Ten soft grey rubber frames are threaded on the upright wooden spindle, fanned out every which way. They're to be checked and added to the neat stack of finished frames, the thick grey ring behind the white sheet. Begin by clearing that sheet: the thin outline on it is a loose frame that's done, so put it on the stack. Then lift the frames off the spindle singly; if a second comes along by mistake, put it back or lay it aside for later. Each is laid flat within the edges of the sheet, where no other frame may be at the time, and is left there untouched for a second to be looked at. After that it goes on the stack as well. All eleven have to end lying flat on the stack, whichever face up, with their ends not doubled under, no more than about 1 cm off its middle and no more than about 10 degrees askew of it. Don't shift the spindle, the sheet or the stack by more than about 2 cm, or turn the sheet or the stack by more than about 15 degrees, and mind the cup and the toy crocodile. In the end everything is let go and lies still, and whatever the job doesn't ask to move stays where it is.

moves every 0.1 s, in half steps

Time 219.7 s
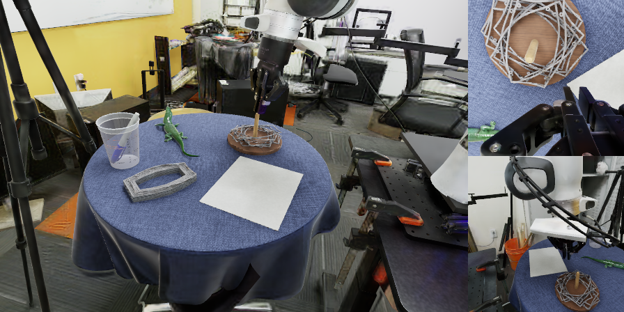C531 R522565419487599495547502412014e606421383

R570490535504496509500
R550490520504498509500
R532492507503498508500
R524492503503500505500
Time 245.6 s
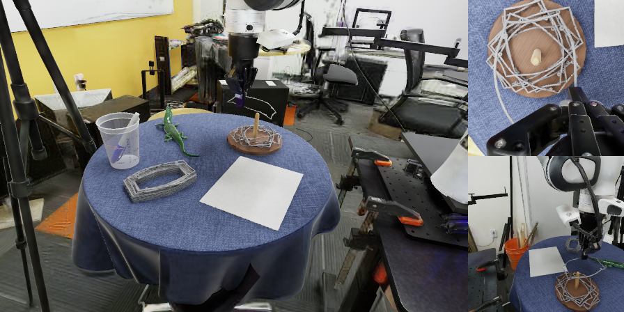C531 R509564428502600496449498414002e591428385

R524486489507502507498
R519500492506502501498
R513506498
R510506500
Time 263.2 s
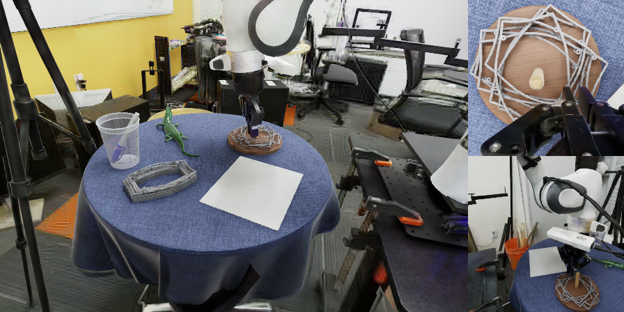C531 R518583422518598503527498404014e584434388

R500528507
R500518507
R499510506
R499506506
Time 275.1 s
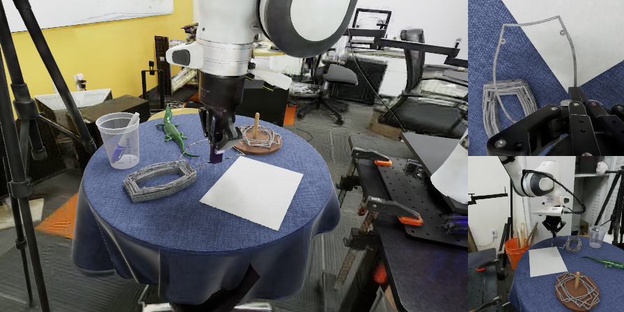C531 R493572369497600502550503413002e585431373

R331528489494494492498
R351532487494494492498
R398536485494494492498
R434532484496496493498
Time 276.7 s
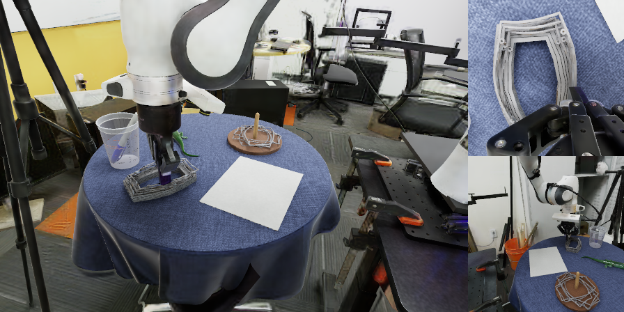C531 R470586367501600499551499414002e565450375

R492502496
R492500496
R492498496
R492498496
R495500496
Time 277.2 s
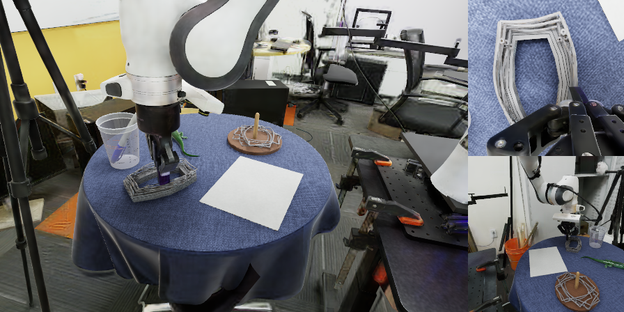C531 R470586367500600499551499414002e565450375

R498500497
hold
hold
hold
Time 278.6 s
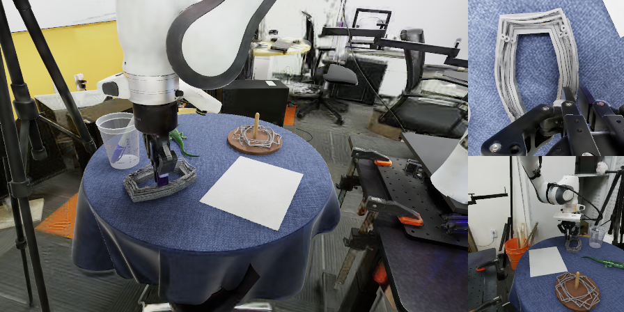C531 R469586367500600499553499415014e565450375

R534412525500496500500
R575400558500488500500
R615400584500482500500
R650414606503474501500
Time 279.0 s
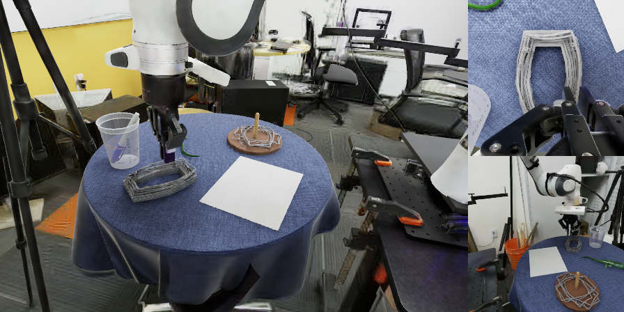C531 R473574375499600500559501419014e573441377

R669426617504470502500
R675440616503464505500
R677448612503460508500
R675460608502458511500
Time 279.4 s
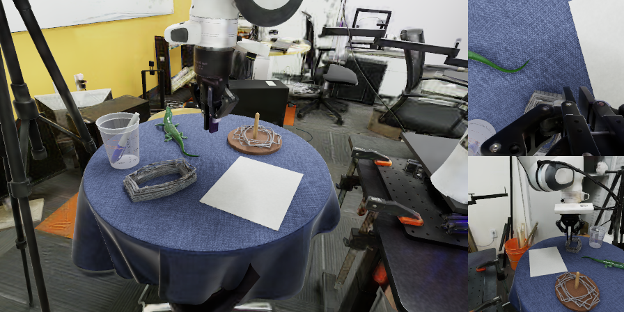C531 R494566394499600501573502432014e589429382

R674468607503456512500
R672478608506456513500
R670486607506456513500
R657490599506458513500
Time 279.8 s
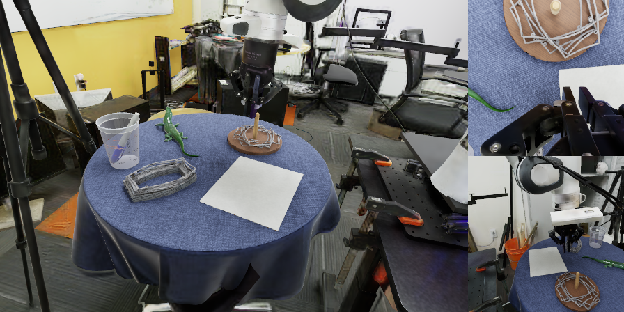C531 R517565412495600501587505451014e603423383

R645490592506460513500
R616490571507462510500
R591490552507464510500
R562490531507470510500
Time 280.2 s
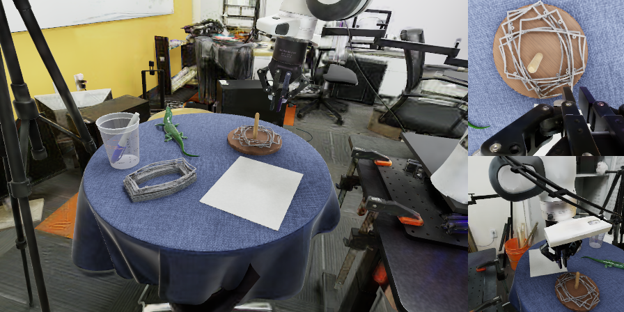C531 R532565424491600501595509469014e611420382

R545490520507474510500
R533492509504484507500
R525492505503492505500
R519492504503498505500
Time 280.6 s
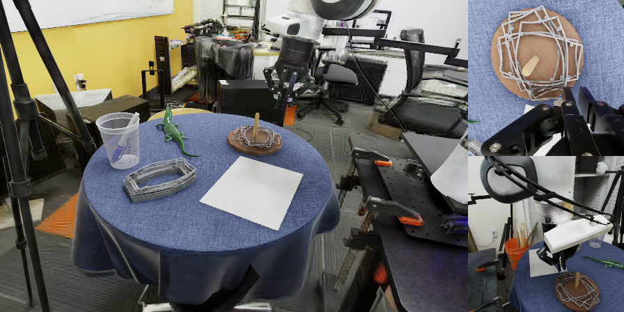C531 R535564426489599501597511478014e613419381

R518492502503500505500
R518492502503502505500
R518492502505502504500
R518492502
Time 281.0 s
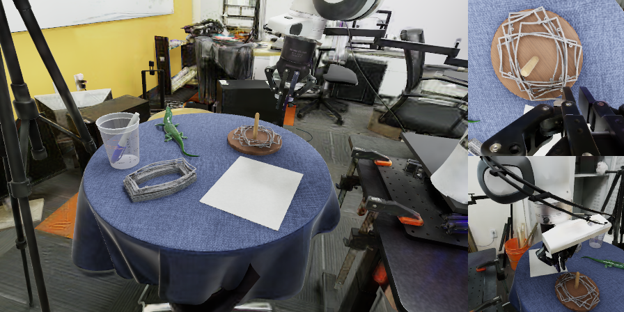C531 R535564426488599502597512478014e614419381

R513494501
R508496502
hold
hold
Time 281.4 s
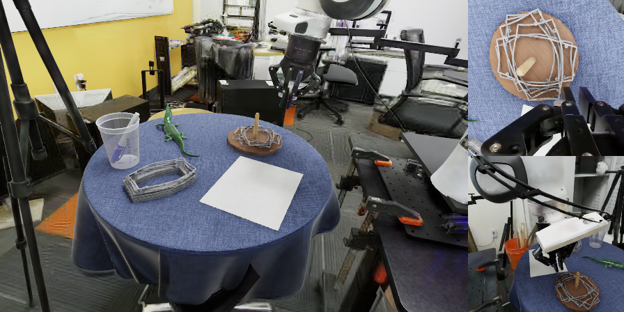C531 R537563426487599503597513478014e616419380

R497502502
R497504502
R497504502
R497504502
R497504502
R497504502
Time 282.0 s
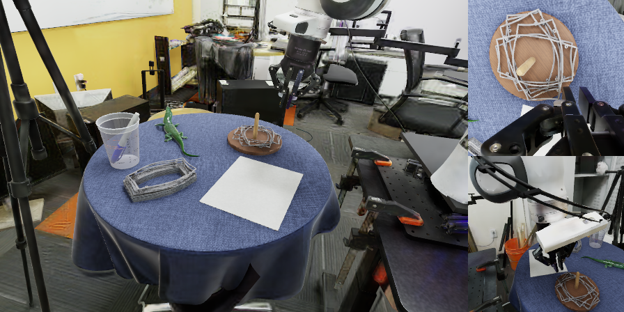C531 R537563426487599503597513479014e616419379

R497504502
R497504502
R497502502
R497502502
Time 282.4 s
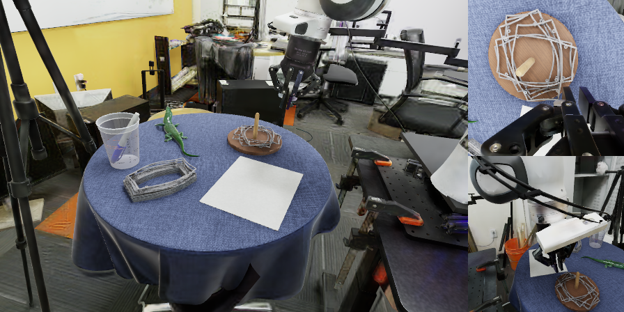C531 R538563426488599503597513478014e616419380

R497500502
hold
hold
hold
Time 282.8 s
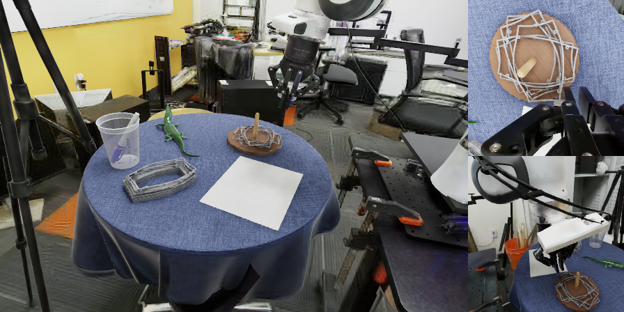C531 R537564426487599503597513478014e615419381

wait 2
R497520499
R494540502
R489574502
R483602504
R482606502
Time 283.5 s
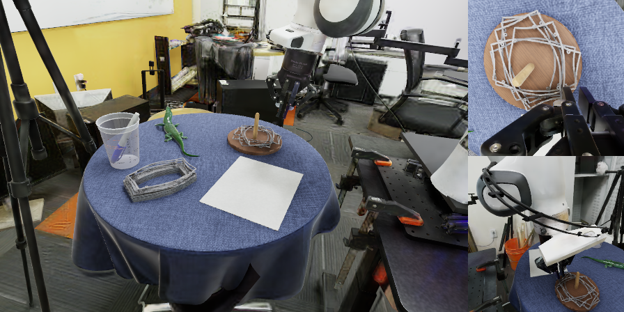C531 R537572427487599504597513478014e608422385

R479600502
R481578501
R481560501
R483542500
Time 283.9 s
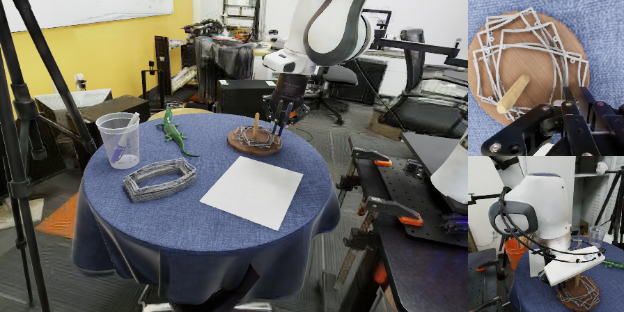C531 R535585427488599503597512477014e597427393

R484530498
R488516496
R491508494
R494500495
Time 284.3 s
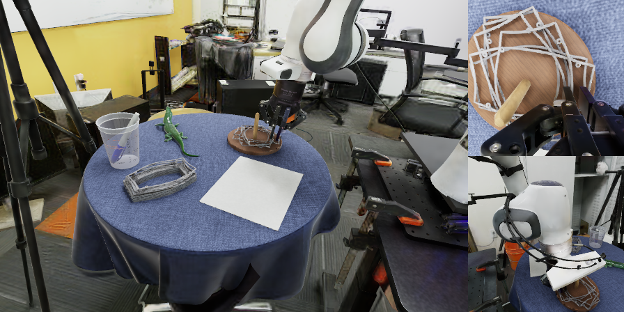C531 R534588428488599503597512477014e594430395

R494498495
R494498495
R496498493
R497498495
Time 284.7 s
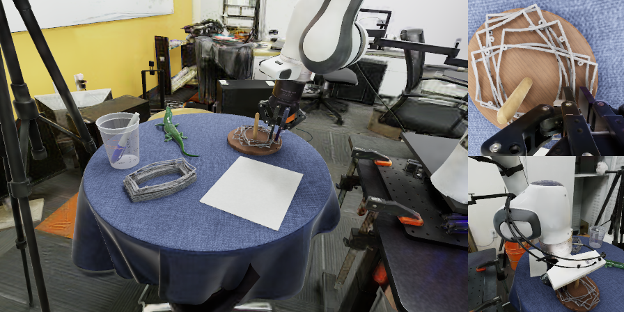C531 R534588427488599503597513477014e594430395

hold
hold
hold
hold
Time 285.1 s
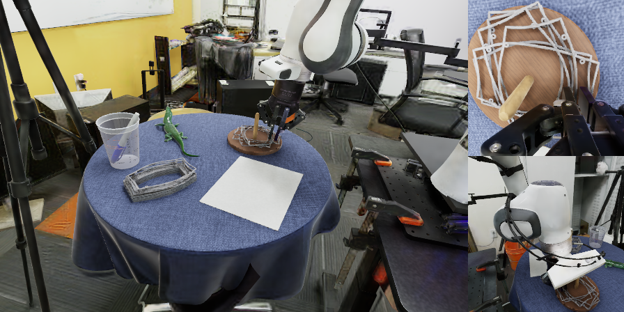C531 R533587427488599503597513478014e594430395

hold
hold
hold
hold
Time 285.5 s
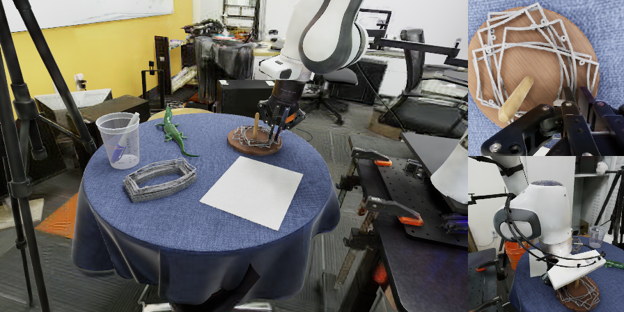C531 R534587427488599503597513478014e594430395

R502500499498502501486
R502500499498502501486
R503500501500500500490
R502500499
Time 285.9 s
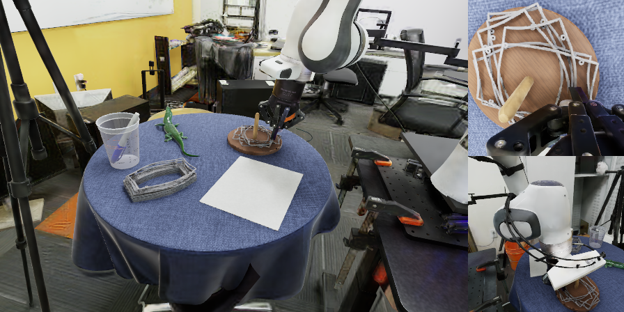C531 R534587427487599503597513478002e595430395

R502486499
R502472499
R502438499501500497498
R503406498
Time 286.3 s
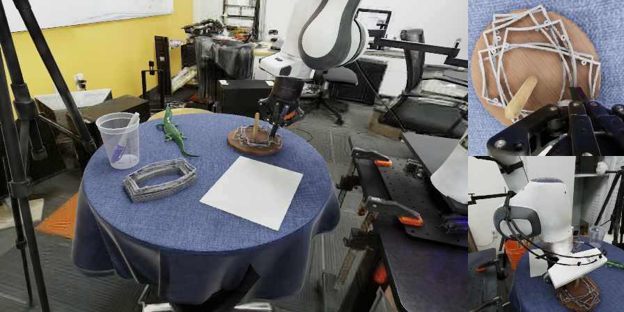C531 R533586428487599503597514478002e595429395

R507376496497500488498
R510356493495500479498
R510374493496502476498
R509398496498502475498
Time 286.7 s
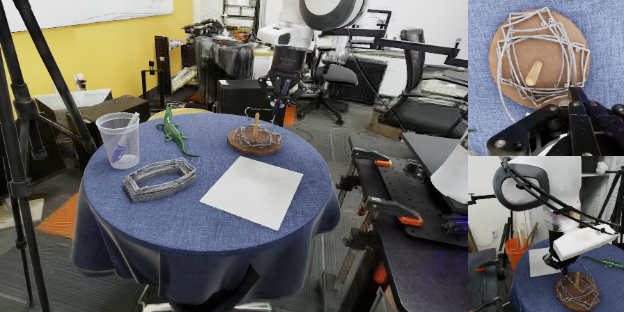C531 R533568427494600500598506479002e607422386

R510440500499502481498
R509472503500504486498
R511492505500504490498
R509498506500504490498
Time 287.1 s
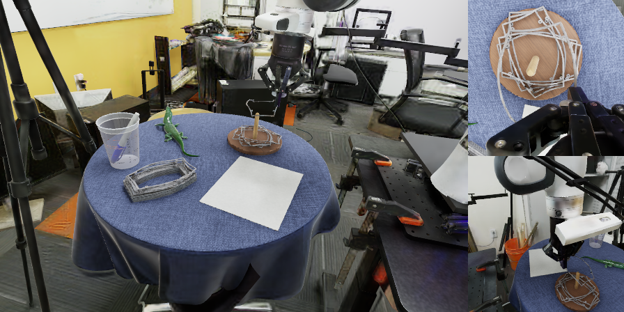C531 R533563426497600499598503479002e611420383

R506496505502502492498
R506496505502502492498
R501496504501502494498
R499496503
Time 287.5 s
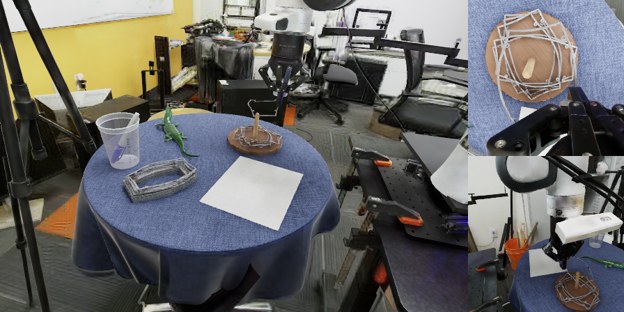C531 R534562427500600500598500478002e611420383

hold
hold
hold
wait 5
R496500483500510500498
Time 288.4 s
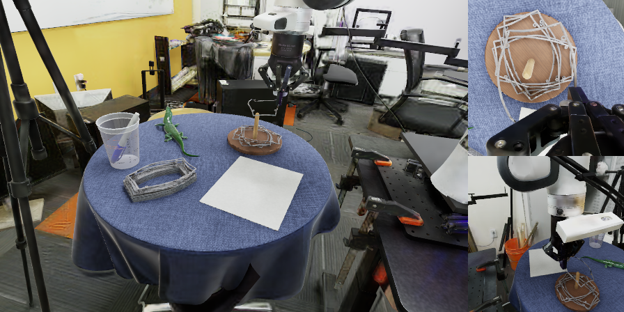C531 R534562427501600499597499477002e611420383

R491500465500522500498
R483500422500536500498
R479500384500544500498
R478506346500554500498
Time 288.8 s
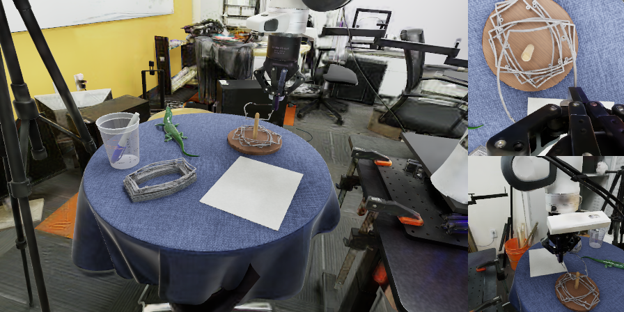C531 R531563419501600499593498463002e610420381

R480508328501560502498
R482526328502564503498
R482546335503566505498
R484574351503564505498
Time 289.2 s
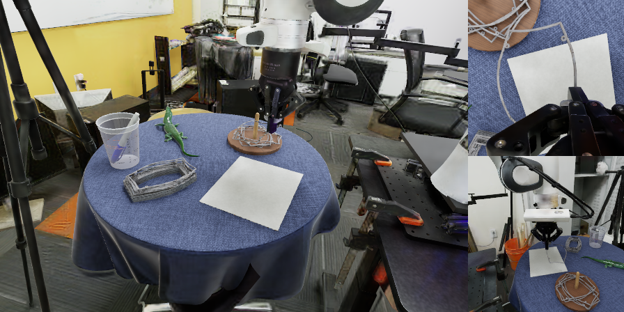C531 R525567390502600499574498433002e607421376

R483598361502562503498
R483612383499554503498
R483618400498546504498
R483602436498530504498
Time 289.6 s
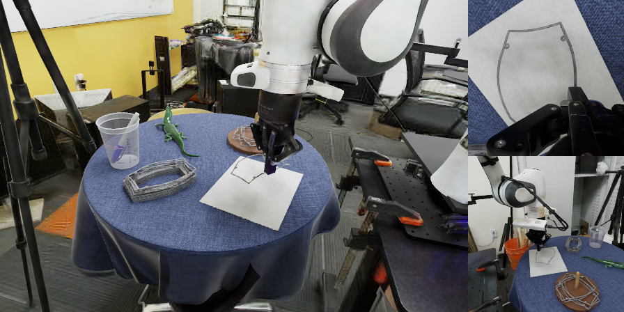C531 R524580372502600500556499417002e596425375

R482586466498518504498
R483562490498508504498
R484544501498504504498
R488524503
